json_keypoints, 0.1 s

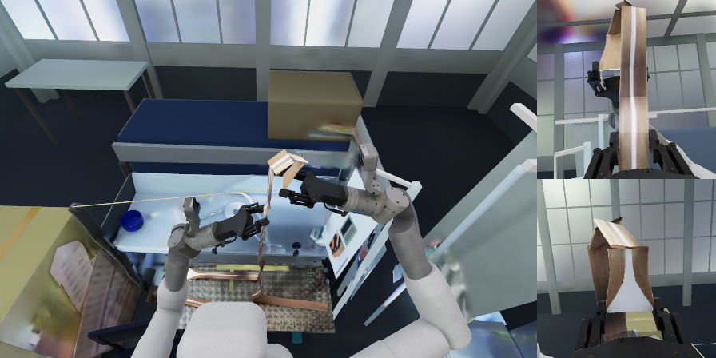R 324 -97 730, 2 96 28, 100 -2 0, 50. L 307 -52 635, 0 -84 55, -100 0 0, 33. Camera -57 -58 1140, 69 -1 -72, 1 -100 2
{"right": {"points": [321.5, -211.9, 696.7, 288.4, -96.1, 730.3, 358.7, -97.2, 730.0]}, "left": {"points": [307.0, 48.4, 569.7, 281.0, -52.0, 635.5, 333.5, -51.9, 635.5]}}

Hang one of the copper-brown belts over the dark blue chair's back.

{"right": {"points": [322.0, -211.9, 696.5, 309.6, -96.4, 730.2, 338.2, -96.9, 730.0]}, "left": {"points": [307.5, 49.0, 570.3, 298.5, -51.5, 636.0, 318.5, -51.3, 636.1]}}
